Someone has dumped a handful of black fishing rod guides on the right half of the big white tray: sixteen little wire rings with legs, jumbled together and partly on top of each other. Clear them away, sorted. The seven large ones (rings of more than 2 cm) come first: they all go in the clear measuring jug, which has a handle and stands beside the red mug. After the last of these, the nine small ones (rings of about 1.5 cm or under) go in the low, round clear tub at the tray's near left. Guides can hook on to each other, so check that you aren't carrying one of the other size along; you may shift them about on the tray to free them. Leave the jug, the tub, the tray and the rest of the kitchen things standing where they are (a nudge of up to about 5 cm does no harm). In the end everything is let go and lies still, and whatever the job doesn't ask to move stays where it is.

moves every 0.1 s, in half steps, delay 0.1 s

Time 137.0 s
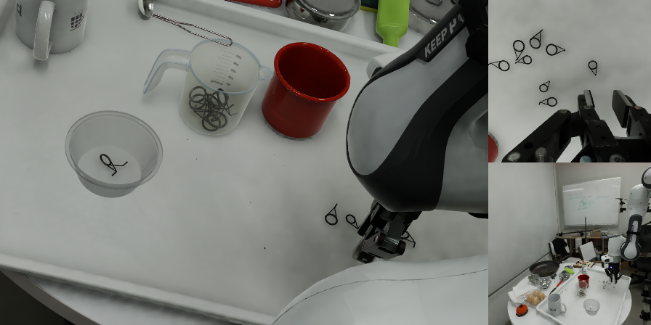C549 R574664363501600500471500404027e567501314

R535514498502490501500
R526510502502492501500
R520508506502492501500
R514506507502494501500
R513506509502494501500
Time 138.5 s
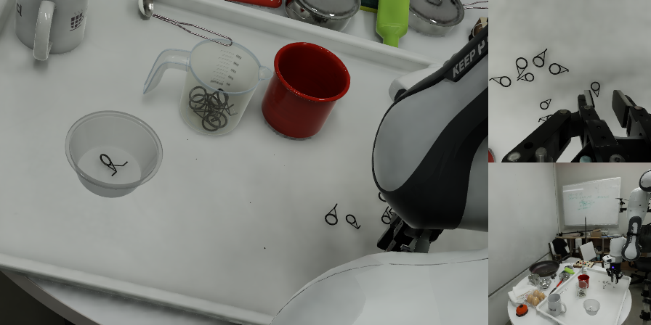C549 R580667362500600501477501403027e571503315

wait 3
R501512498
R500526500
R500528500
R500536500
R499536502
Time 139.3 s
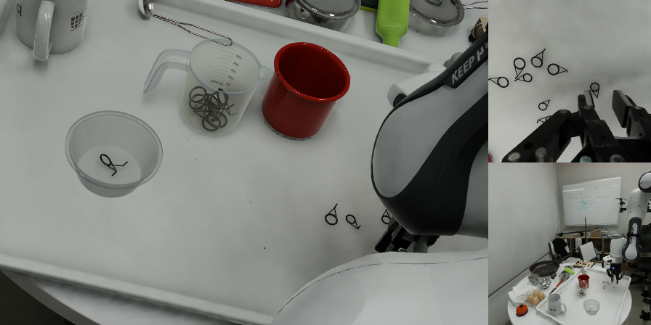C549 R580669362499600501477501403027e572504316

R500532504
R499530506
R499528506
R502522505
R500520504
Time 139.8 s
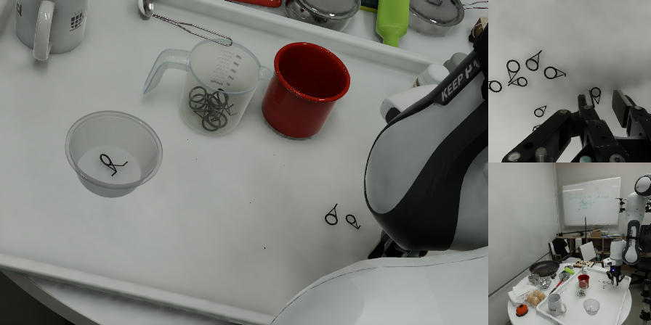C549 R579673362499600501477501403027e572508320

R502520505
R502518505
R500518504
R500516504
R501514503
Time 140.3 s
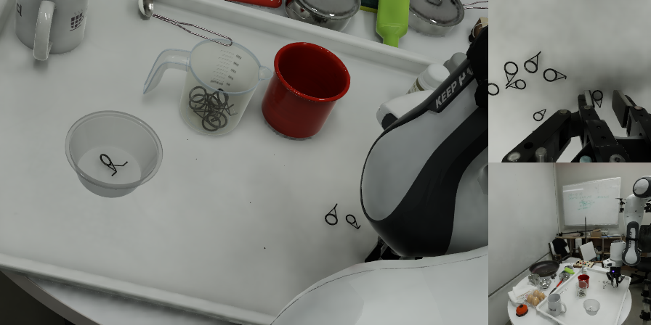C549 R579675362499600501477501403027e573509321

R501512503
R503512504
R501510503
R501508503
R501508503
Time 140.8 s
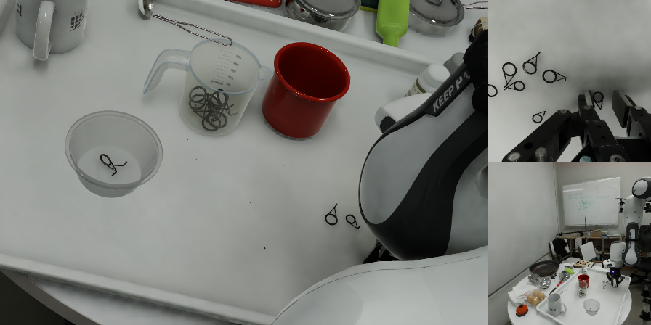C549 R579676362499600501477501403027e572510322

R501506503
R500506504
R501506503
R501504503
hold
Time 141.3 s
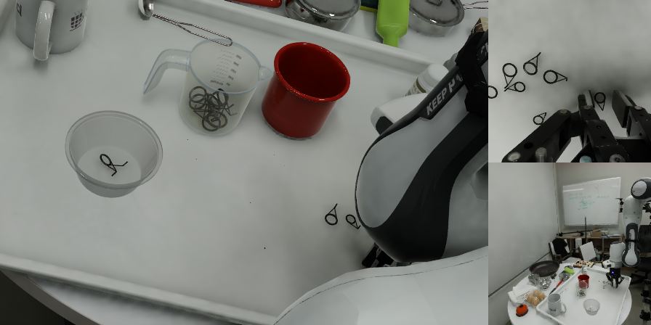C549 R579677362500600501476501403027e571511324

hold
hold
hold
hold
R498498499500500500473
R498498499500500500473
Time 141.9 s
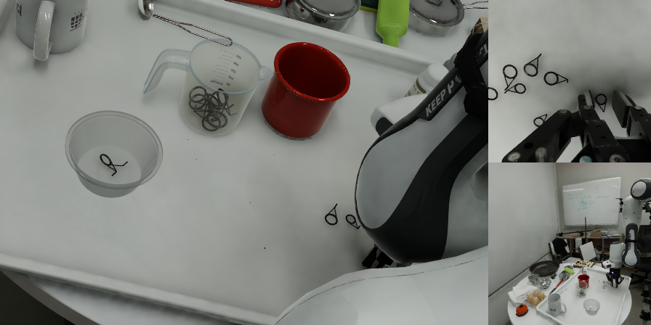C549 R580677362500600501476501403024e571511324

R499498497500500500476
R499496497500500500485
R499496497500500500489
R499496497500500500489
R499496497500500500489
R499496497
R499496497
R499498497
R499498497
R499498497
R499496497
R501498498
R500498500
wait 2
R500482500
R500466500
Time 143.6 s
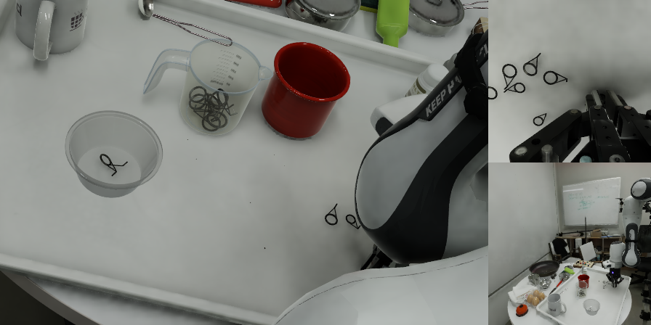C549 R579676362500600501476501403011e571510323

R490444502
R479426502
R464416504
R453414505
R464436500496502500490
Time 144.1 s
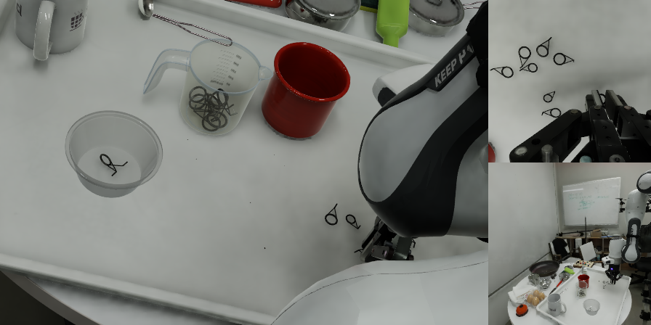C549 R575666365500600503477503403011e569504316

R479462494493502501490
R495484488493504501490
R501496489495504502490
R502502492495504502490
R501502494
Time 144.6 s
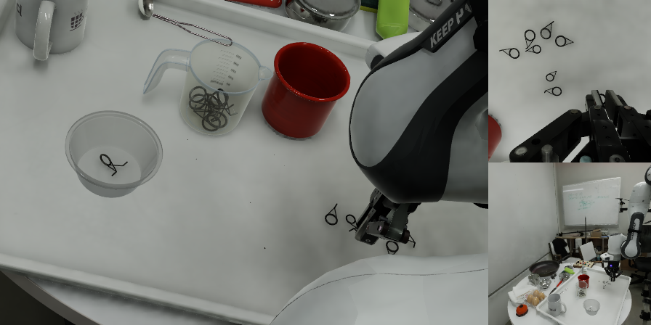C549 R572661365501600502477502403011e566499311

hold
hold
R503500504
R504498505
R504498505
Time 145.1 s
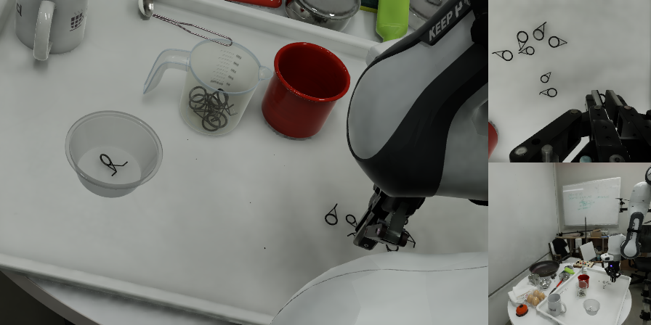C549 R572661364500600500475500403011e566499310

R503500504
hold
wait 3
R470496510500506500490
R439490518500512500490
R392484530500524500490
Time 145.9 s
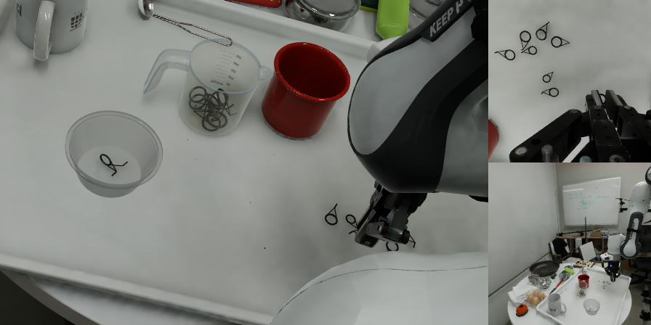C549 R571660365500600500475500403011e565498310

R356476541500532500490
R335474546501536498490
R328474547499540497490
R330480546499542497490
R334486548499544497490
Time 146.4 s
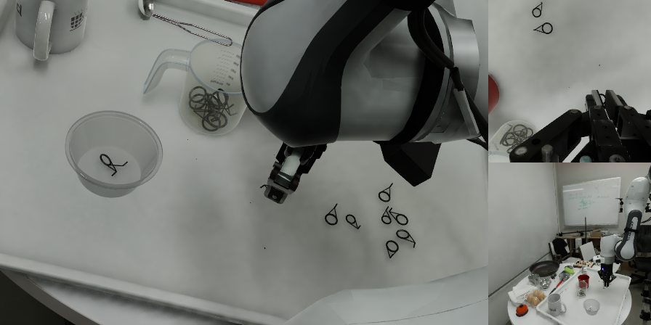C549 R545657372499600500459500409011e554497313

R336492548501544498490
R335498550500544500490
R358530544498540499490
R381560540498538499490
R427586528498534499490
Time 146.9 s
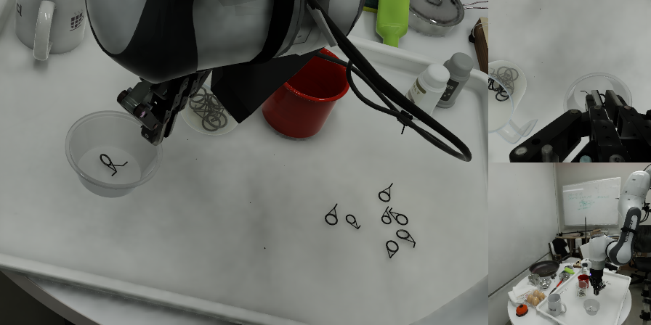C549 R511654381500600501438501422011e540500316

R466602518498530499490
R490596515498522499490
R499584515502516501490
R499566515504510500490
R495554513504506500490
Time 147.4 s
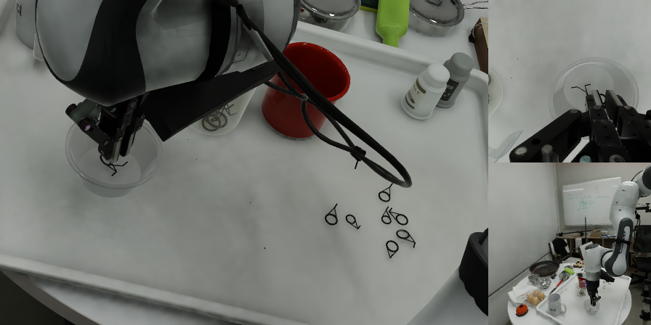C549 R508666381500600498430499429011e535507325

R495538511504504500490
R493526510504504500490
R495520509505504498490
R495516509505504498490
R496516507505504498490
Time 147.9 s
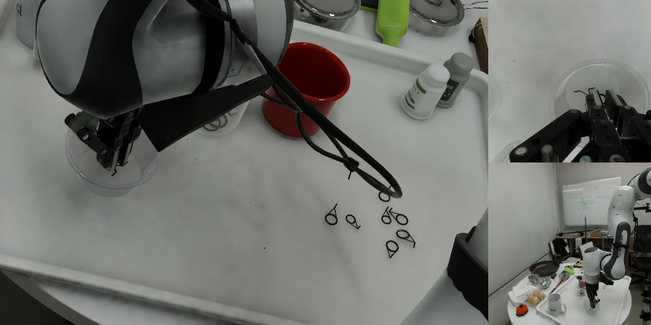C549 R508670382500600498429499430011e534511328

R495516506504504500490
R496516503
R499512502
R501508503
hold
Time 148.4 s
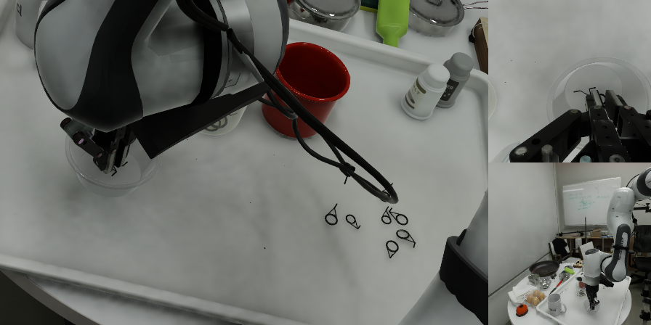C549 R507672383500600500428500431011e533512329

hold
R499496502
R500496500
R499496497
R499496497
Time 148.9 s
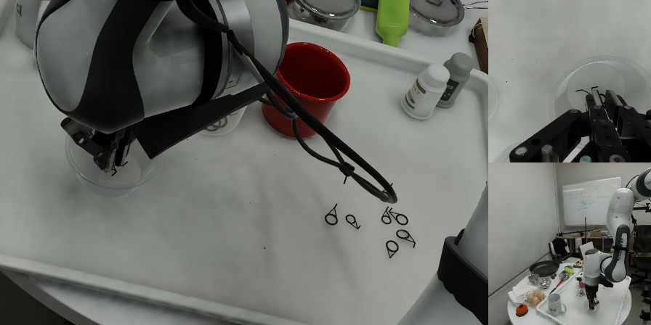C549 R507672383500600500428500431011e533512330

R500496496
R500496496
R502496496
R500496496
R502496496
R500496496
R502496496
R502496496
R500496496
R500498496
R500498496
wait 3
R502500501500500500514
R502500501500500500510
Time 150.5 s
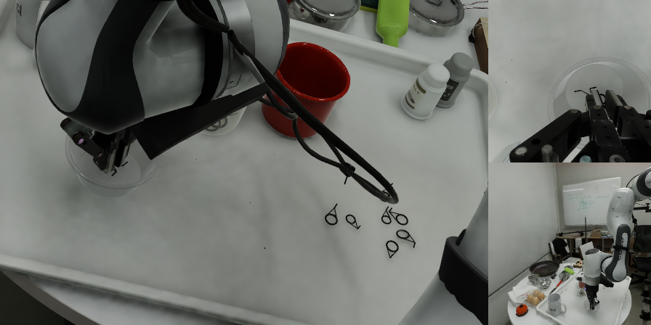C549 R507672383500600500428500431011e533512329

R502500501500500500510
hold
hold
hold
R502478501500504500494
R502458501500506500494
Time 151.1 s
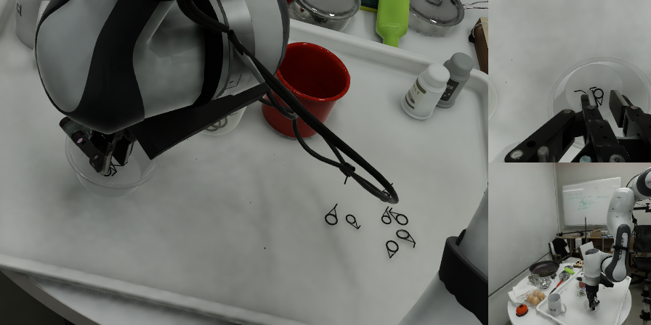C549 R507672383500600500428500431020e533510328

R511422501500516500500
R521392498498524499500
R570408495498532499500
R615432494498536499500
R653474491497538501500
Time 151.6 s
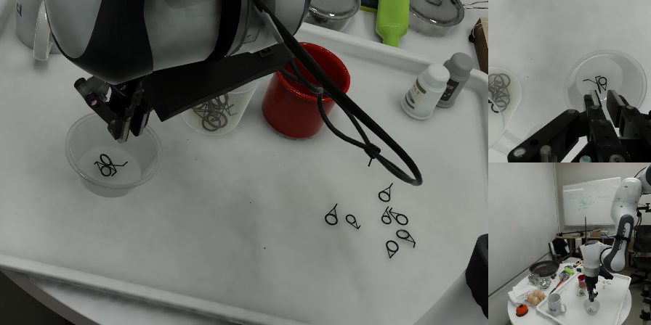C549 R514658385501600501420501440015e538504321

R671506491497538501500
R674524495499538502500
R668530501501536503500
R656534508503534504500
R649540511503532504500
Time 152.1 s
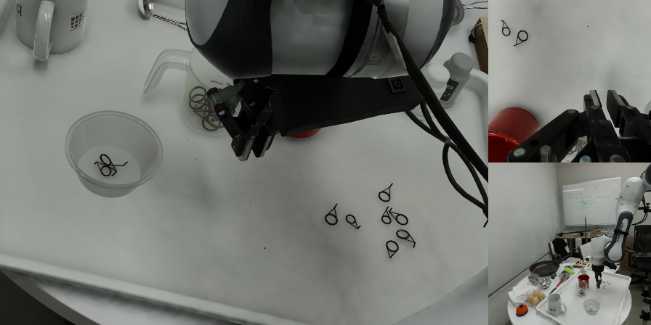C549 R547658383502600499407501463015e549501318

R626544513503528504500
R607544519503524504500
R578542522504518502500
R559538526504512502500
R541534525504508502500
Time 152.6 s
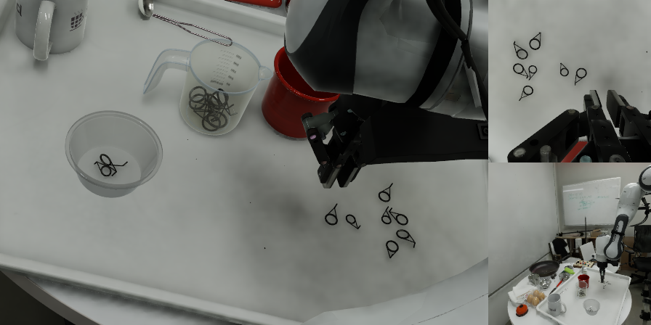C549 R567663382501600498402501478015e557503320

R533530524505506503500
R524524523505504503500
R517520520
R511518519
R506518519
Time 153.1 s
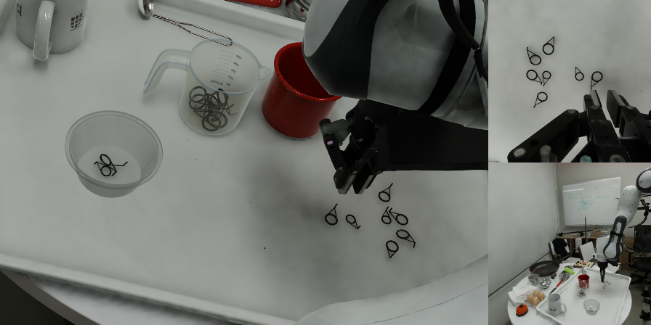C549 R571664382501600498402501481015e559505322

R505518521
R505518521
R505516516
R503512511
R501508507
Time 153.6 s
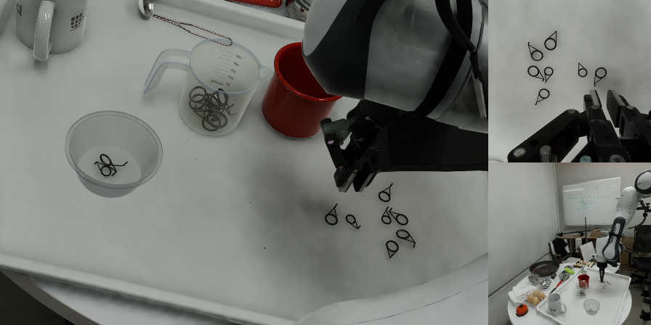C549 R572666384500600500402500481015e559506324

hold
hold
R498494499
R499494497
R500494496
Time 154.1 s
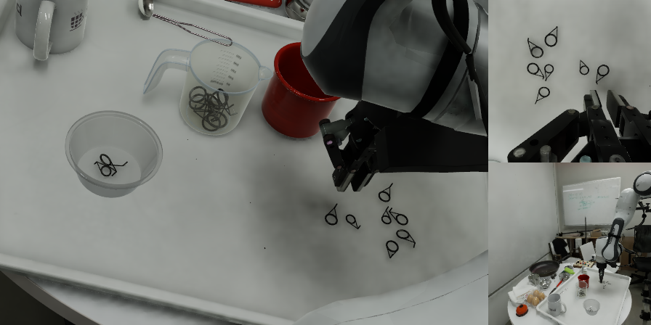C549 R572667385500600501402500481015e560507325

R500494496
R500496496
R499496497
R499496497
R499496497
R499496497
R500496496
R498496495
R498498495
R498498495
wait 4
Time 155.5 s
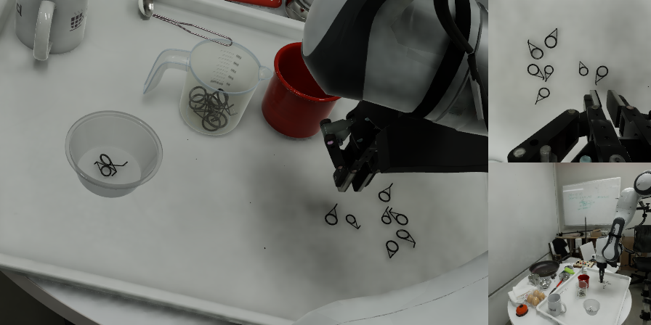C549 R572666384500600500402500481015e560508325

hold
R500520500
R500540500
R500550500
R500558504
R503552508
R504544513
R507536517
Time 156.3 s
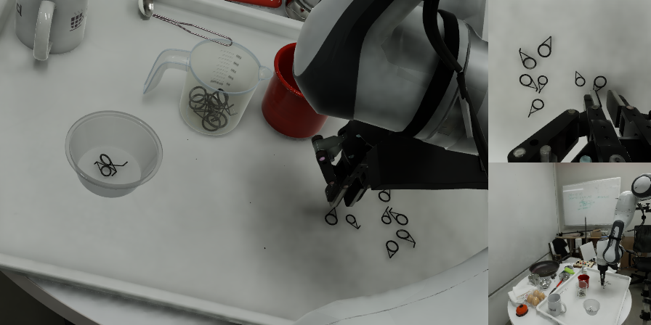C549 R571672382499600499402499481015e561510327

R507528517
R507524517
R507522517
R508520515
R508520515
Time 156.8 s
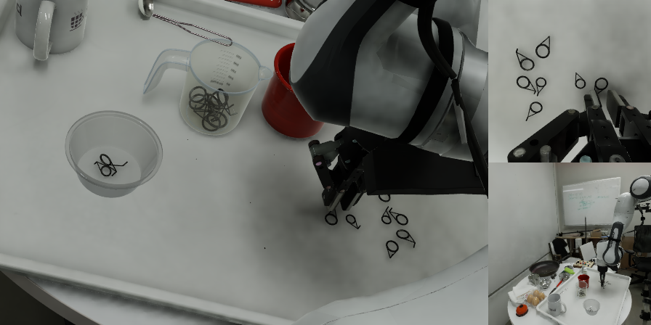C549 R571673383499600499402499481015e561512329

R508520515
R507518513
R504514509
R502508505
hold
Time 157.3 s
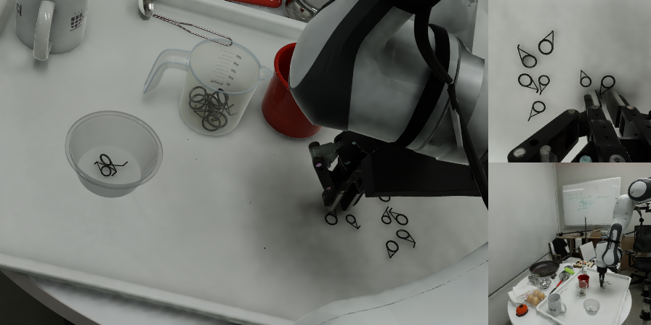C549 R572676384500600500402500481015e561514330

hold
R498496499498500499485
R499496497498500499485
R500496496498500499488
R500496496
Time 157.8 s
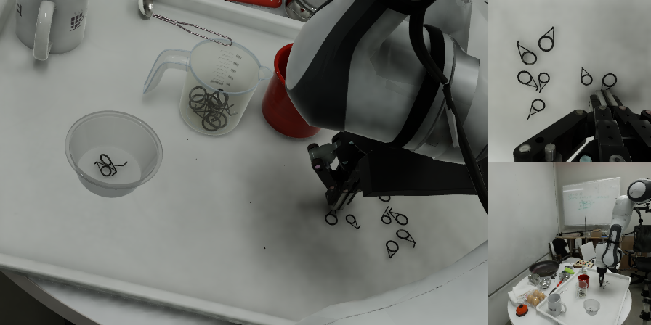C549 R571676385500600500402500480002e561514331

R500488496
R500482496
R499470497
R498458495
R488442492
R478428486
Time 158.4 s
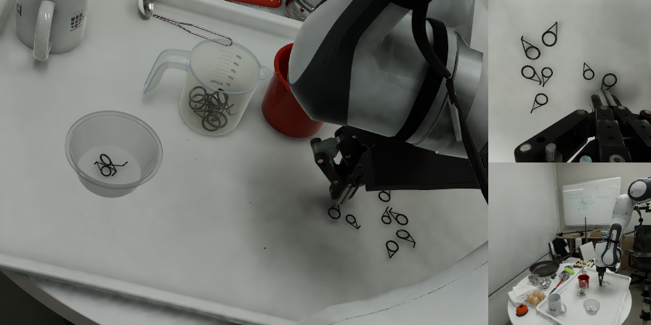C549 R572673387501600501402501480001e559512329

R457416483
R438408480
R447428477
R463450476
R481472475
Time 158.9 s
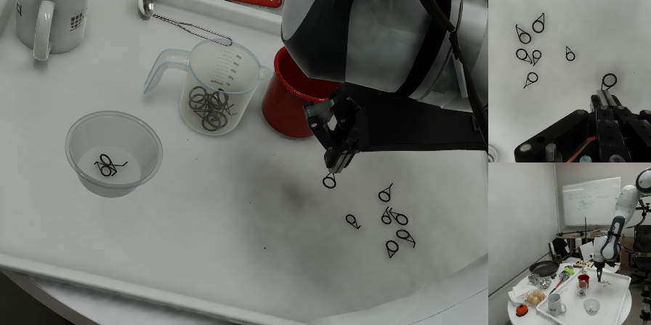C549 R565661387501600501402502479001e556505323

R494488477
R497492480
R496494482
R498492486
R498492490
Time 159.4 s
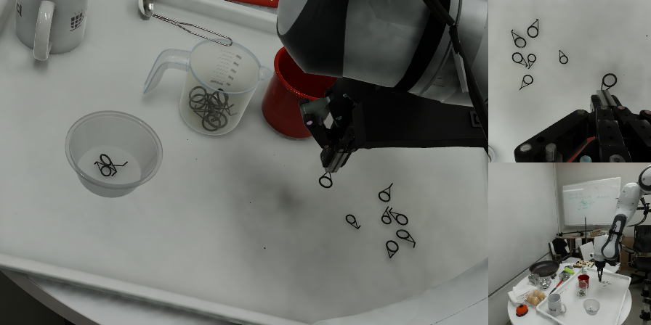C549 R564661385501600500402501480001e555503321

R498492495
R498496499
hold
hold
hold
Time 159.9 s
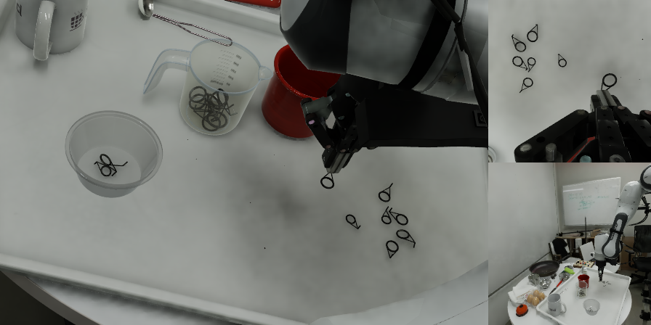C549 R564660384501600500402501480001e555502319

hold
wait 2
R470498502
R438492502
R391486503
R355480502
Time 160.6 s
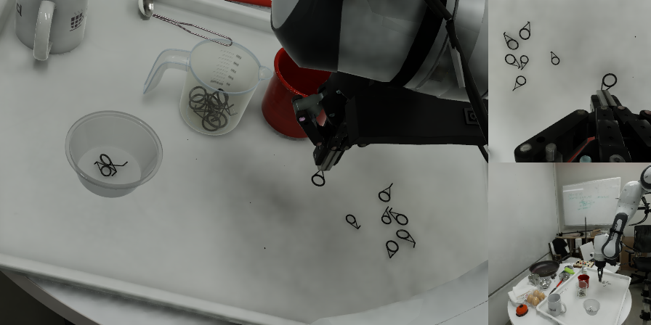C549 R558659385500600500402500481001e552502319

R331476501
R323476499
R325480500
R329484500
R356510505
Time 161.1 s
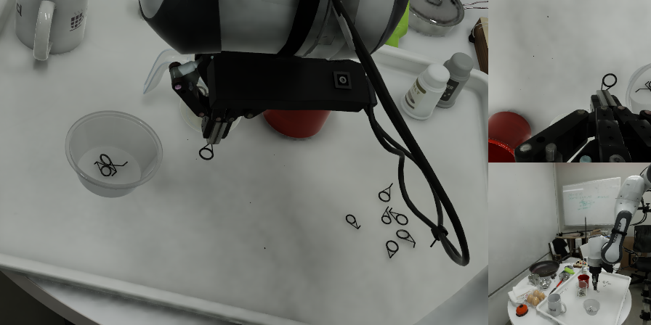C549 R524656384499600499402499480001e540501318

R378536510
R426562514
R462584517
R490586520
R502580526
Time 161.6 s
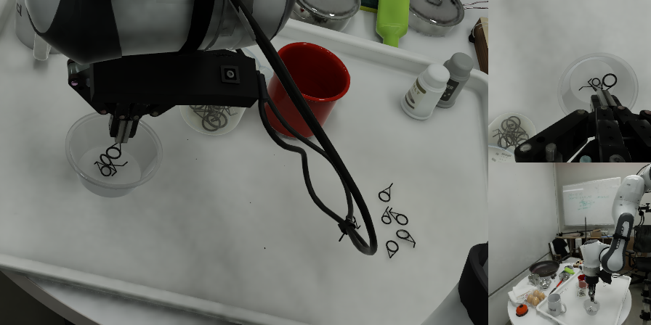C549 R508663382499600497402499481001e532505321

R502566526506500496499
R499552524508498497499
R497536523508498497499
R496524521506498496499
R498516521506498496499
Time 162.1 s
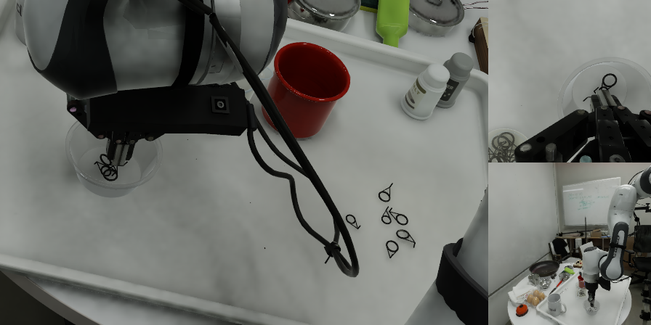C549 R509670383499600497402499482001e531510327

R498512521506496496499
R499512520506496496499
R498512517506496496499
R498512513
R498510508
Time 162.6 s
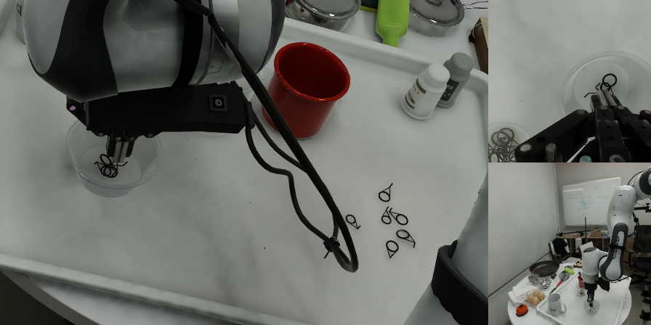C549 R509671385500600499402500481001e530511328

R499506506
R501502503
hold
hold
hold
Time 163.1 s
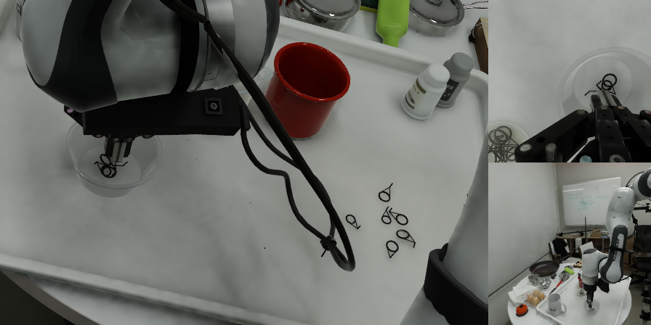C549 R509672386501600500402501480001e529512329

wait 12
R501498498499500502515
R501498498499500502514
R501498498499500502513
hold
hold
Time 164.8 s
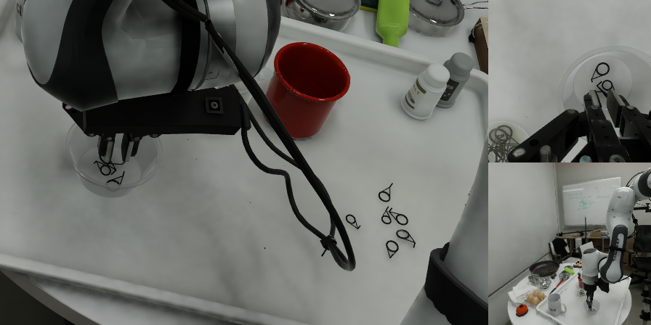C549 R509672386500600500402501480015e529512329

hold
hold
R500478500
R500456500
R513418500
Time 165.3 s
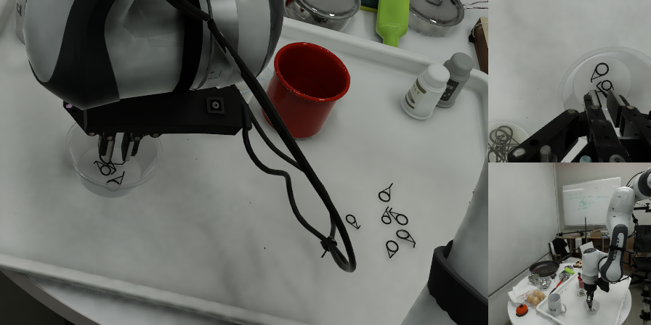C549 R508670386500600501402500481015e531510327

R530390498
R582406502
R627434502
R663474502
R675504504
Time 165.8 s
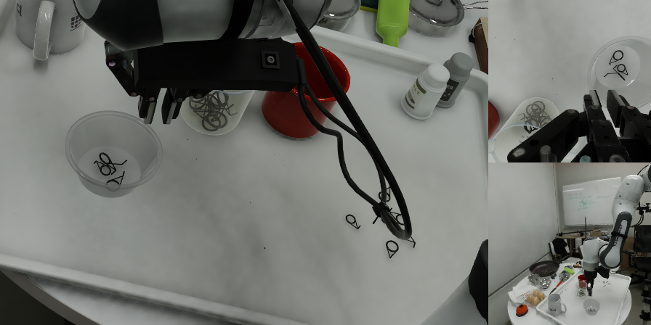C549 R523656389500600502402501480015e539502320

R674520506
R668526514
R664530519
R663536525
R659542532
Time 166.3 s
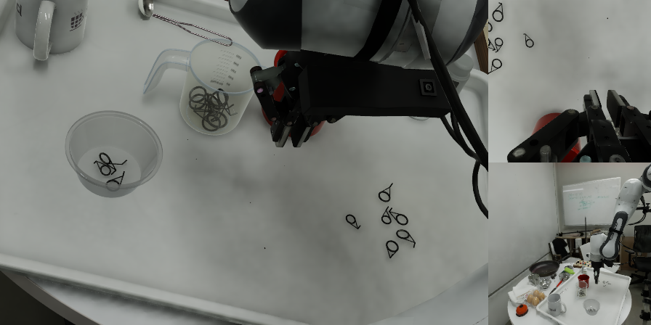C549 R558658388501600500402501481015e552502320

R659546536
R636548536
R617546535
R585542532
R561538529
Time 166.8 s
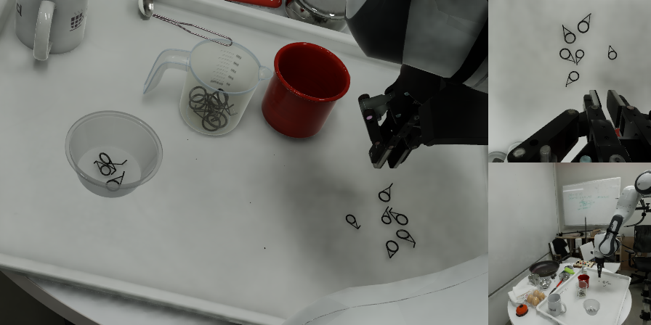C549 R582662391501600501402501481015e563507322

R542532524
R530526520
R519522516
R511518514
R506516514
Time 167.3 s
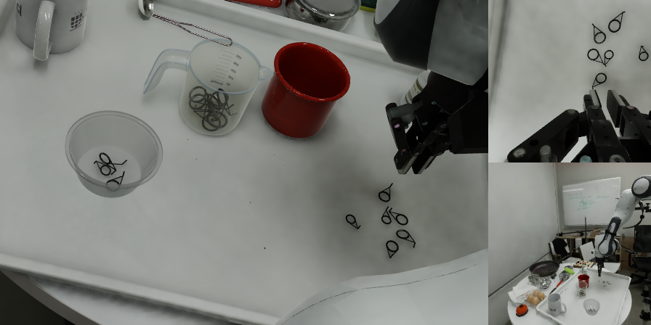C549 R590664393501600502402501480015e567510325

R503516513
R503516513
R502516510
R500512509
R500508504
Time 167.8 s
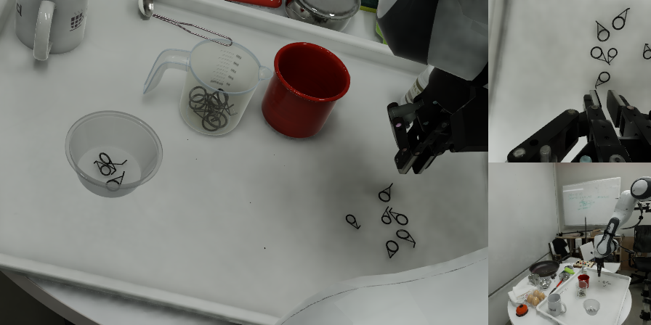C549 R590666394500600500402500480015e568511326

hold
hold
R499496497
R501494498
R502494496
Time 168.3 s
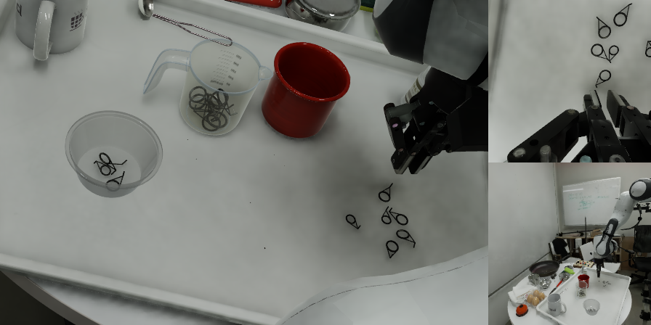C549 R590667395500600500402500480015e568513327

R502494496
R502494496
R499494497
R499494497
R499496497
R497496496
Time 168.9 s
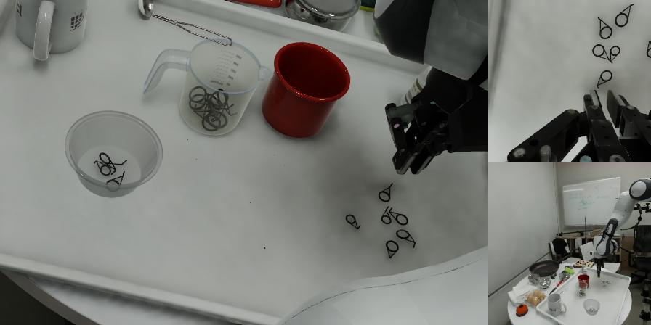C549 R590667395500600500402500480015e568512327

R497498496
R497498496
R497498496
R497500496
hold
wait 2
